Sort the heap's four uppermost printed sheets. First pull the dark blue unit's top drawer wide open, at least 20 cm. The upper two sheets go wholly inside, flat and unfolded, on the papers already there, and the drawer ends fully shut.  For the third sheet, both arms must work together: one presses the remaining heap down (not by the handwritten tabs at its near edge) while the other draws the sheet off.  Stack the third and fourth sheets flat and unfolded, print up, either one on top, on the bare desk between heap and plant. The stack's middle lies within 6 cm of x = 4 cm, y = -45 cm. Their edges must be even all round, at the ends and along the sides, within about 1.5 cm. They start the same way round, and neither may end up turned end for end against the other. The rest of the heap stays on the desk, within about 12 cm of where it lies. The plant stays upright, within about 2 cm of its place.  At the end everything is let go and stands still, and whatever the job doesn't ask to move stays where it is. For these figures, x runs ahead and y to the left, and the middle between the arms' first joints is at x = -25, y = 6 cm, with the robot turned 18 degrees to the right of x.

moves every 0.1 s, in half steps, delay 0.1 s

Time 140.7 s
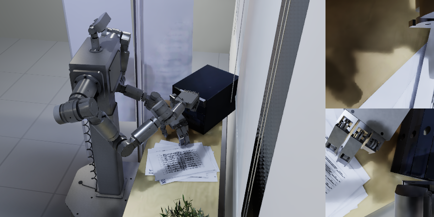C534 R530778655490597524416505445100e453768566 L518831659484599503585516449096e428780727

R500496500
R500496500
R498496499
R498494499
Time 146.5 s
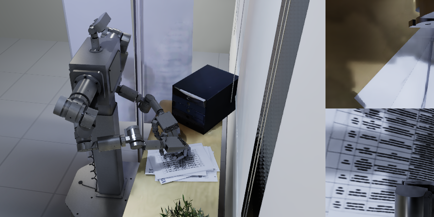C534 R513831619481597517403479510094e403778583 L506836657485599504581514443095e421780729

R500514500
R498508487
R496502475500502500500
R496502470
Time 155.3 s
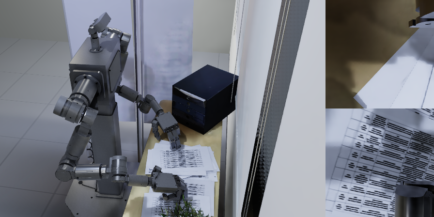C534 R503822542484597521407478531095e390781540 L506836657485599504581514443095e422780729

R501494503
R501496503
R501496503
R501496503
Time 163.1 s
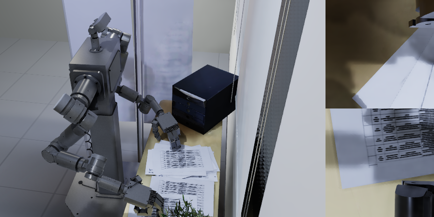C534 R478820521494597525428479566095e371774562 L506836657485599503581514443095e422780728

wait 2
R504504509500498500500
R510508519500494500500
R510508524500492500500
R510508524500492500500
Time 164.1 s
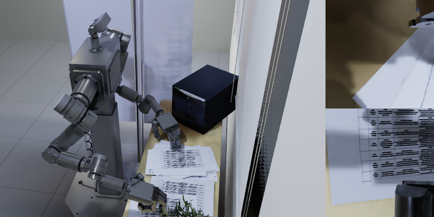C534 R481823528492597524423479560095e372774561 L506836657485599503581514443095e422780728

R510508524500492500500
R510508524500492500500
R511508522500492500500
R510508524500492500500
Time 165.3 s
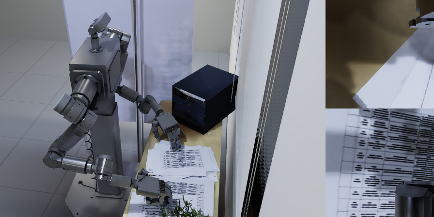C534 R487829543488597523414479546095e374776556 L506836657485599503581514443095e422780728

R508516518
R509518517500496500500
R505518512
R502516505
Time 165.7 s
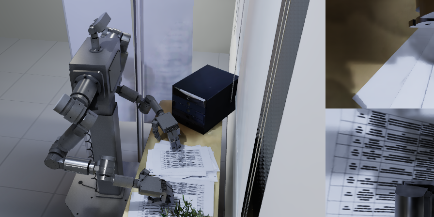C534 R489832546488597522413479544095e375777554 L506836657485599503581514443095e422780728

R501514503
R502514501
R507508508
R515502515
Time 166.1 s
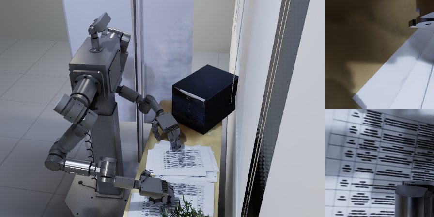C534 R490834546489597522412480544093e376778554 L506836657485599503581514443095e422780728

R517500519
R518500521
R517502523
R518502521500502500500
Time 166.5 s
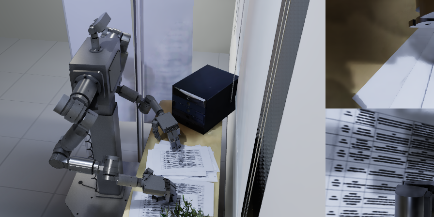C534 R494834550489597521412480544091e380779559 L506836657485599503581514443095e422780728

R518500521
R518500521
R520500522502502501500
R518502521
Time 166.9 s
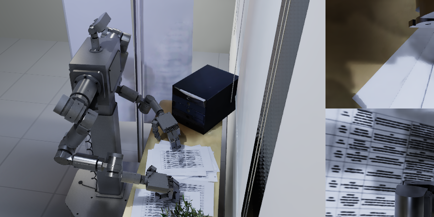C534 R498834554489597522413480545091e384779565 L506836657485599503581514443095e422780728

R510500515
R509500512
R511502513
R511502513500502500500
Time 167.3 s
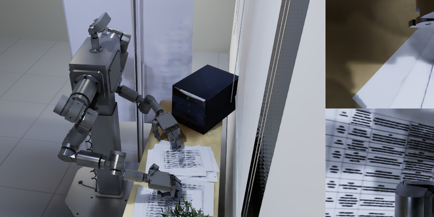C534 R501834557489597522413480545091e387779570 L506836657485599503581514443095e422780728

R509500512
R509500512
R509500512
R508500511
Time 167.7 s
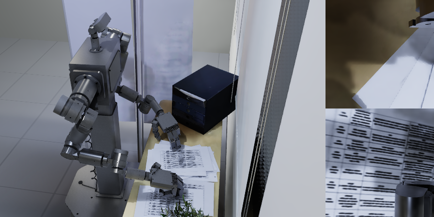C534 R503834559490597522414480546091e389779573 L506836657485599503581514443095e422780728

R507502508
R507502508
R507500508500502500500
R505500507
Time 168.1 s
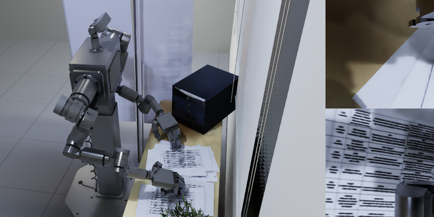C534 R504834561490597522414480547091e391779575 L506836657485599503581514443095e422780728

R505502507
R503502506
R502500505
R503500504
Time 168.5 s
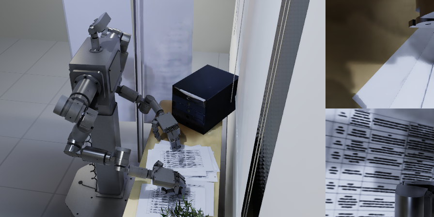C534 R505834562490597522414481547091e392779577 L506836657485599503581514443095e422780728

R504500505
R504500505
R503502504
R502502505
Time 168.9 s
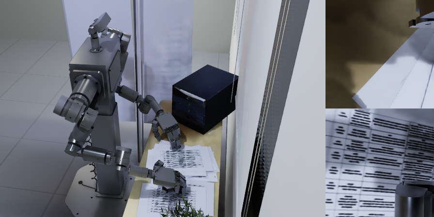C534 R506834562490597522414480547091e393778578 L506836657485599503581514443095e422780728

R502500505
R503500504
R503502504
R504502505
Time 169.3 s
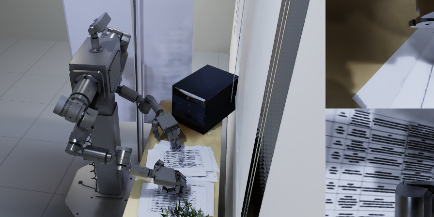C534 R506834563490597522414481547091e393778578 L506836657485599503581514443095e422780728

R504500505
R502500505
hold
hold
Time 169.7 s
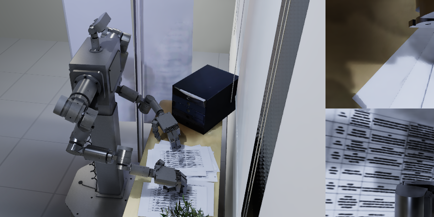C534 R507834564490597522414481547091e394778579 L506836657485599503581514443095e422780728

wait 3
R508500507502502501500
R516500516502504501500
R519500520
R517500519500502500500
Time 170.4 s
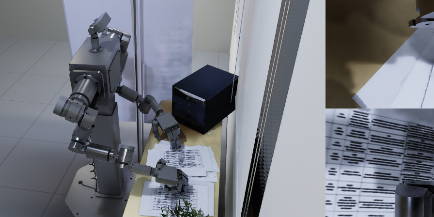C534 R510834566490597523415480548090e397777582 L506836657485599503581514443095e422780728

R510500510
R510500510
R514500512500502500500
R512500511
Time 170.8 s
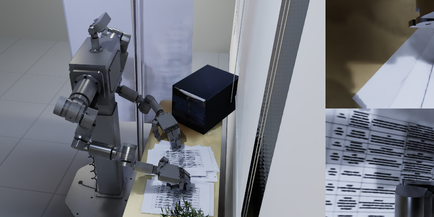C534 R512833569490597523415480549091e399776585 L506836657485599503581514443095e422780728

R510500510e502500501
R510500510500502500500e501502498
R509500509
R508500507
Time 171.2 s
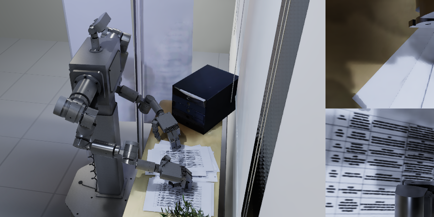C534 R514834571491597523416480550091e401776587 L506836657485599503581514443095e422780728

R508500507500502500500
R508500507
R508500507
R506500506
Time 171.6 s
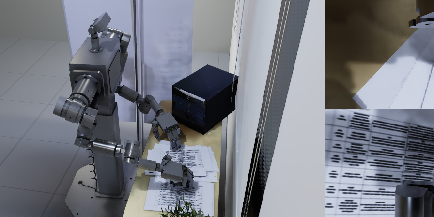C534 R516834573491597523416480551091e402775588 L506836657485599503581514443095e422780728

R504500505
R504500505
R505500503
R503500502500502500500e497504494
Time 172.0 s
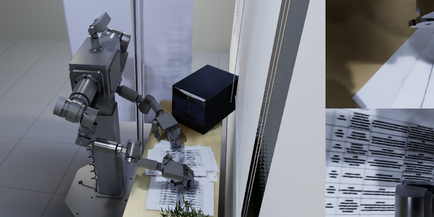C534 R517834574491597523416480551091e403775589 L506836657485599503581514443095e422780728

R503500504e495504493
R503500504
R503500502
R503500502
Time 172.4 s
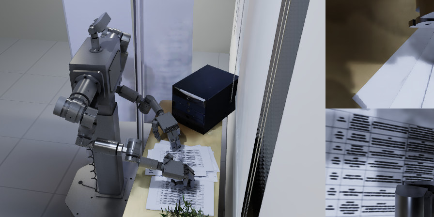C534 R518833575491597524417480552091e403775589 L506836657485599503581514443095e422780728

R503500502
R504500505
R504500505
R503500502
